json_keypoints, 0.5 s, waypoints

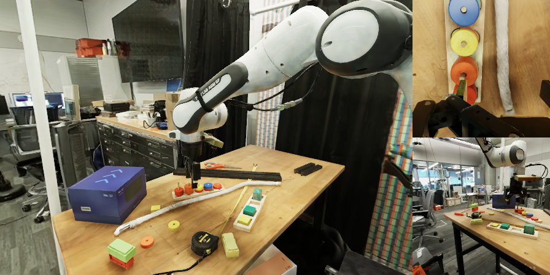R 665 46 78, 2 3 -100, -90 43 -1, 82. Camera 115 474 432, 71 -66 -25, -68 -73 -3
{"arm": {"points": [662.4, 43.2, 197.8, 711.4, 24.5, 78.4, 619.0, 68.0, 77.3]}}

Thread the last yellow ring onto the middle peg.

{"arm": {"points": [601.8, 158.7, 159.5, 647.9, 136.2, 39.6, 556.2, 181.3, 39.4]}}
